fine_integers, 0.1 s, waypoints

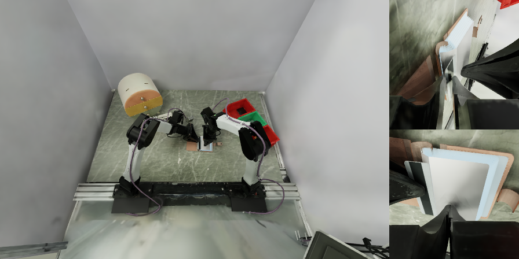R 277 -90 33, 8 20 -98, -3 -98 -20, 0. L 306 -45 21, -8 -91 -41, -3 -41 91, 6. Camera -188 9 956, 52 -3 -85, -1 -100 3
27668,-8956,3292,-29407,556,-1083,0,30599,-4504,2056,19957,-818,-628,598

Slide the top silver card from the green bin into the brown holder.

27538,-9249,2401,-29683,577,-1150,0,30959,-4677,2052,20031,-783,-380,404
